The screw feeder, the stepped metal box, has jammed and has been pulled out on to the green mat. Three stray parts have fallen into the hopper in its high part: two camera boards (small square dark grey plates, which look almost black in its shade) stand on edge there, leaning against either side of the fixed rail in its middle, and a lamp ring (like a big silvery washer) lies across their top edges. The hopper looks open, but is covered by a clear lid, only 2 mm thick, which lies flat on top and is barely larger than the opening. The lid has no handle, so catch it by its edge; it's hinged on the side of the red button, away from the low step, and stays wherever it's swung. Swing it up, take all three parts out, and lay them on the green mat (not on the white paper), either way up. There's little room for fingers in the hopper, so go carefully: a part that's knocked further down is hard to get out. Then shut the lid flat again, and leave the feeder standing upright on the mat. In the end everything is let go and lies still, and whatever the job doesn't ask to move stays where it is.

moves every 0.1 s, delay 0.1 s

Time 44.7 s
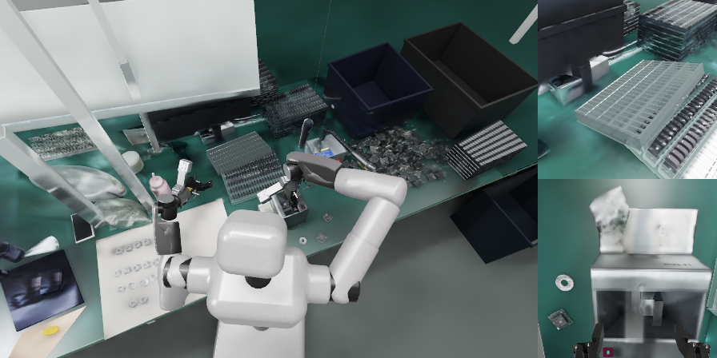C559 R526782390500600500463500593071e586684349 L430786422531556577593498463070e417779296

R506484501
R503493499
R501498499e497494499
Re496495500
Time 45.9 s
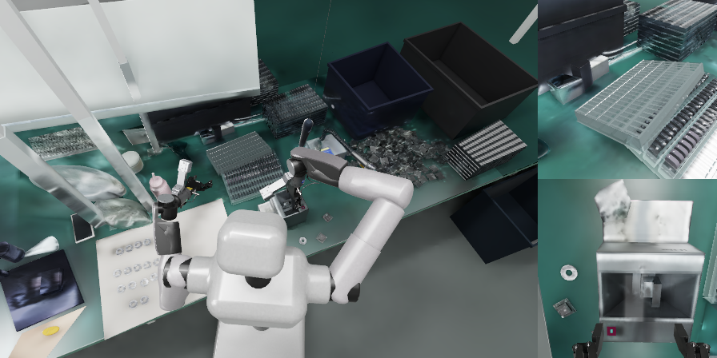C559 R528776390500600501463499593071e587680346 L430786422531556577593498463070e417779296

hold
hold
hold
hold
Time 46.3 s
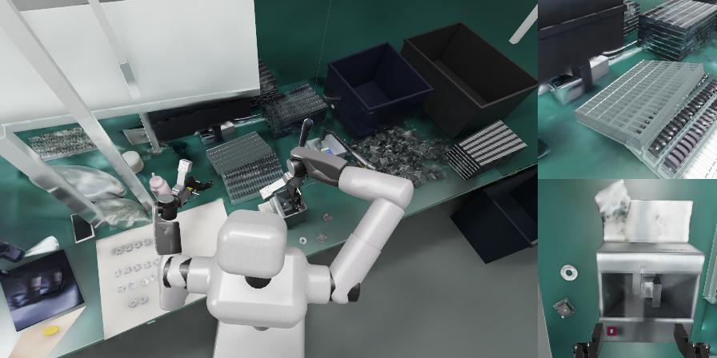C559 R528776390500600501463499593071e587680346 L430786422531556577593498463070e417779296

hold
hold
hold
hold
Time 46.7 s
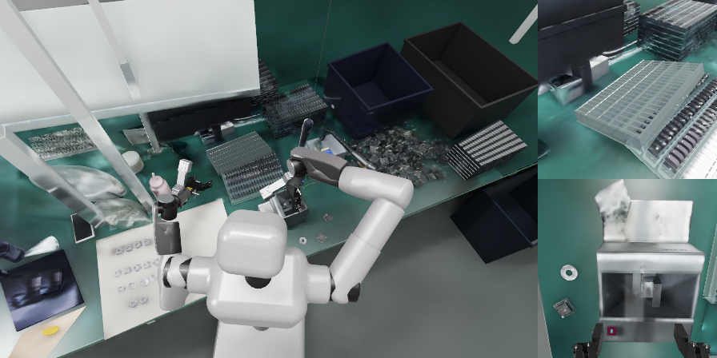C559 R528776390500600501463499593071e587680346 L430786422531556577593498463070e417779296

done
